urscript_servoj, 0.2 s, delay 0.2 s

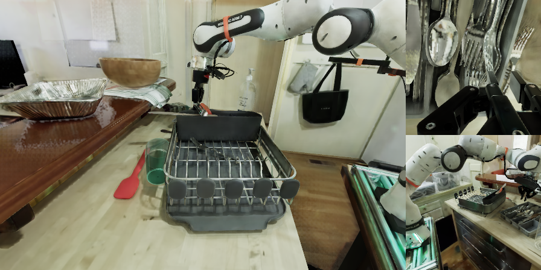R joints -15 55 -1 -54 15 105 -32, 756 -152 111, 1 25 -97, -19 95 24, 24. Camera 387 614 397, 36 -82 -44, -91 -41 3
servoj([-0.2680, 0.9537, -0.0148, -0.9375, 0.2632, 1.8283, -0.5537])
rq_move(185)

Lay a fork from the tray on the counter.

servoj([-0.2785, 0.9949, -0.0024, -0.8724, 0.2742, 1.8035, -0.5611])
rq_move(183)
